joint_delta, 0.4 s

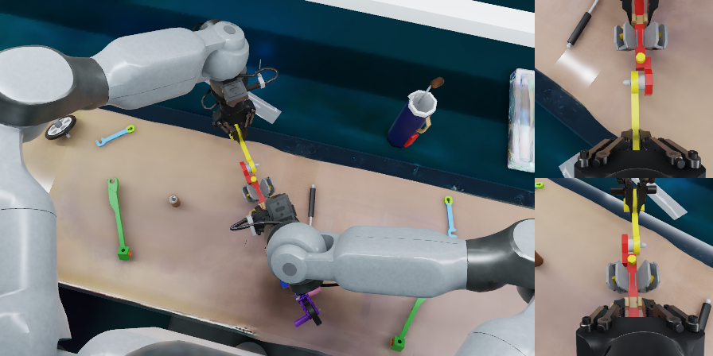R joints 11 57 -83 120 111 -13 58, 369 37 61, 40 30 -86, 59 -81 0, 25. L joints -29 -66 95 -65 -18 -21 61, 507 127 57, -21 -15 -96, -59 81 0, 10. Camera 136 -28 1060, 28 7 -96, 24 -97 0

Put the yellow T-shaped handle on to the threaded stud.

R500501500500500500500489 L495506502488502503501490
